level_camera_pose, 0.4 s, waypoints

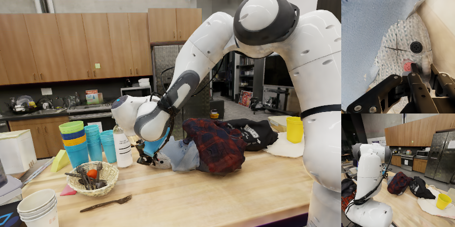R -101 393 671, 24 90 35, -51 43 -74, 19. Camera 418, -2 25 97, 100 7 0
R475598418524590535449543426019

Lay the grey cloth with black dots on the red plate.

R474593417524591535449542425000
